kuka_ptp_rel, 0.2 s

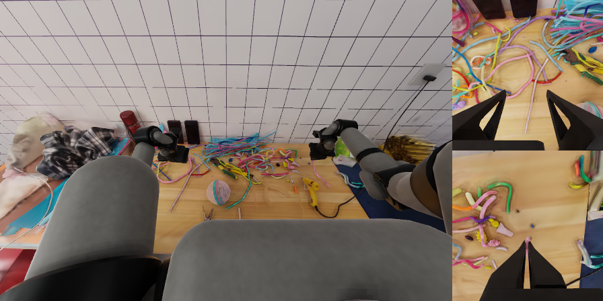R joints -27 32 -6 -68 42 72 3, 556 -385 70, 24 -3 -97, -14 -99 -1, 4. L joints 0 30 10 -122 51 89 20, 501 281 133, 41 -3 -91, -9 -100 -1, 74. Torso joints 665. Base. Camera 63 60 631, 70 0 -71, 0 -100 -1

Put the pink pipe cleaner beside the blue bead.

R: PTP_REL {A1 -1.39, A2 -1.35, A3 -0.10, A4 3.29, A5 -1.98, A6 -2.48, A7 -1.60}
R: GRIP(0.0)
L: GRIP(75.0)
